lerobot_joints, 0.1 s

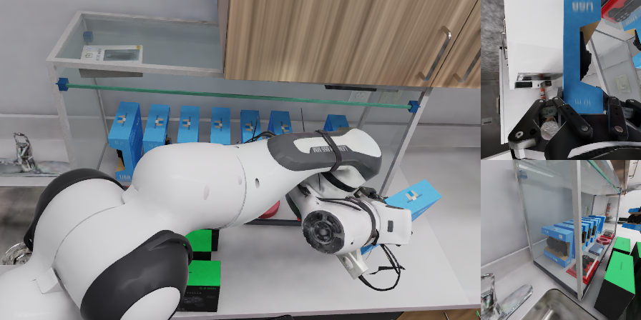R joints -31 14 -27 -107 111 178 -95, 347 -667 270, 45 -74 -50, 89 44 13, 56. Camera -122 -204 923, 69 -14 -71, -10 -99 10
{"j1.pos": -31.3, "j2.pos": 14.0, "j3.pos": -26.7, "j4.pos": -106.7, "j5.pos": 110.7, "j6.pos": 177.9, "j7.pos": -94.8, "grip.pos": 69}

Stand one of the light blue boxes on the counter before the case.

{"j1.pos": -28.8, "j2.pos": 20.9, "j3.pos": -30.8, "j4.pos": -100.1, "j5.pos": 121.6, "j6.pos": 183.5, "j7.pos": -100.0, "grip.pos": 20}
